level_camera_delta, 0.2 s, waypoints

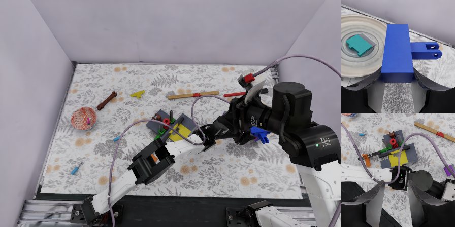R 162 543 273, -60 53 60, 77 19 60, 36. L 344 817 323, 98 12 17, 20 -25 -95, 36. Camera 909, 0 89 46, 100 0 0

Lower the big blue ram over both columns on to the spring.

R500500499500499499499 L480460510501500491464
